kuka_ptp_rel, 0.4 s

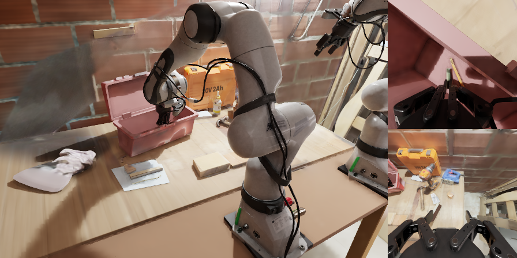R joints -5 -62 -6 -159 -1 124 -9, 353 -337 384, 48 1 -87, -1 -100 -1, 90. L joints 3 31 2 -114 -4 152 141, 640 334 27, 12 -1 -99, -72 68 -9, 10. Camera -408 725 633, 78 -41 -48, -47 -88 0

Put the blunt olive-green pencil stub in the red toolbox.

L: PTP_REL {A1 -0.03, A2 0.05, A3 0.00, A4 0.10, A5 0.02, A6 -0.06, A7 -0.04}
L: GRIP(0.0)
